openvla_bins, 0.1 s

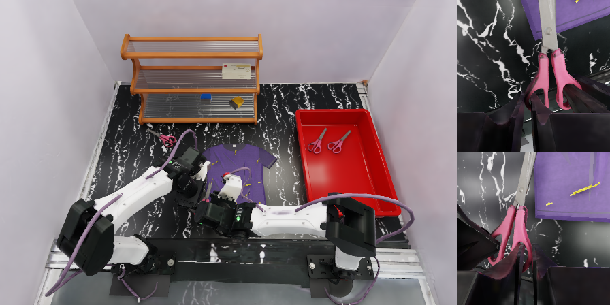R -58 187 904, -30 -22 93, 91 23 34, 10. L -111 181 909, 22 43 87, 94 16 -31, 8. Camera 947, -1 -51 -86

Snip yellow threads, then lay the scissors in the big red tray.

129 128 130 128 124 124 0 126 128 130 129 131 132 0
